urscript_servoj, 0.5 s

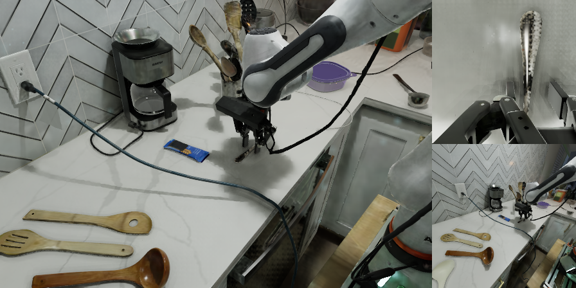R joints -26 -5 28 -143 5 139 85, 462 13 11, 0 0 -100, 100 3 0, 41. Camera 2 641 614, 55 -57 -61, -72 -70 1
servoj([-0.4572, -0.0951, 0.4842, -2.4945, 0.0915, 2.4242, 1.4854])
rq_move(137)

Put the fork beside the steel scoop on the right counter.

servoj([-0.4572, -0.1090, 0.4802, -2.5151, 0.1089, 2.4319, 1.4778])
rq_move(255)
